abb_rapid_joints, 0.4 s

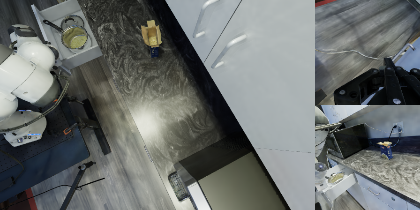R joints -23 60 63 -149 41 185 22, 208 420 -60, -33 66 -67, 70 65 30, 0. Camera 577 -409 897, 10 18 -98, 88 -48 0
MoveAbsJ [-22.6,60.0,62.7,-148.6,40.6,185.0,21.6], vmax, fine, tool0;
g_MoveTo 0.0;

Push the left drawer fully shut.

MoveAbsJ [-22.7,59.6,63.0,-148.9,41.2,184.8,21.7], vmax, fine, tool0;
g_MoveTo 0.1;
